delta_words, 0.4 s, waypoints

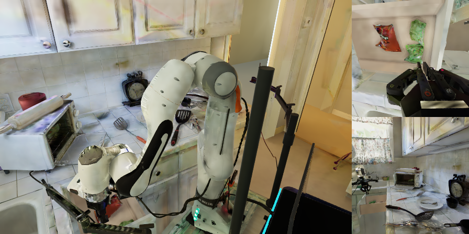R -274 743 583, -11 98 16, 53 20 -83, 12. Camera 721, 0 47 88, 100 0 0

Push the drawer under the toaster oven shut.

R right 65 up 6 near 48 tipaway 7 tipleft 4 close 12
